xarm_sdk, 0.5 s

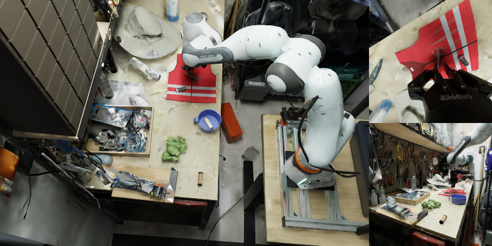R 528 -420 61, 3 -2 -100, 43 90 -1, 28. Camera 475 493 1265, 4 -46 -89, -100 -9 0
arm.set_servo_cartesian([528.2, -420.2, 60.5, -179.6, 2.0, 154.6])
arm.set_gripper_position(275)

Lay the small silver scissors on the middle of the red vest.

arm.set_servo_cartesian([527.1, -420.2, 61.1, -179.5, 1.1, 154.7])
arm.set_gripper_position(269)
